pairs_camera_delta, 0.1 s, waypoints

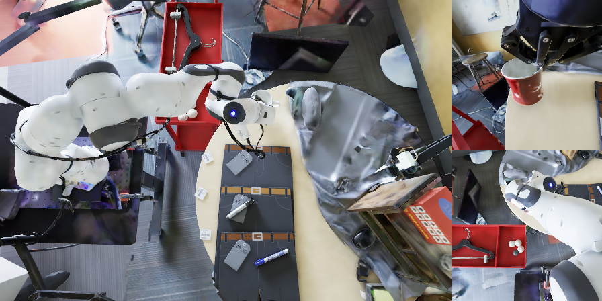R 169 -171 1167, 42 -17 89, 48 87 -7, 6. Camera 1197, 0 -24 -97

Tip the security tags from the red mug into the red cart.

position x=+17 y=+3 z=+13 rotation rx=-1.1 ry=+2.0 rz=-0.7 grip=-6
